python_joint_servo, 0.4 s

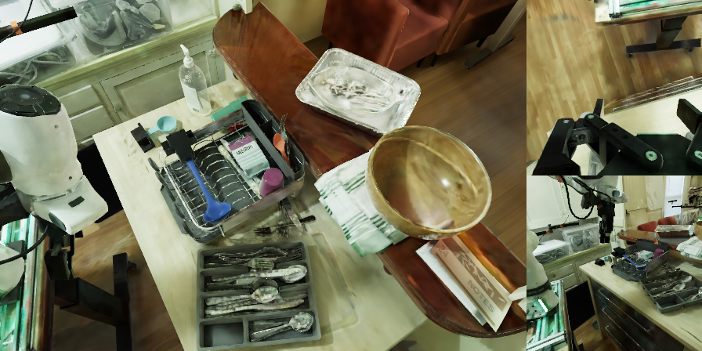R joints -9 -24 -1 -138 -17 101 -1, 338 -134 333, -28 -23 -93, 5 97 -25, 85. Camera 636 -406 960, 13 49 -86, 97 -25 1
arm.servo_j([-0.160, -0.422, -0.026, -2.411, -0.292, 1.759, -0.017])
arm.gripper.move(0.085)

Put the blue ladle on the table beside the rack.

arm.servo_j([-0.150, -0.341, 0.011, -2.348, -0.202, 1.750, 0.143])
arm.gripper.move(0.072)
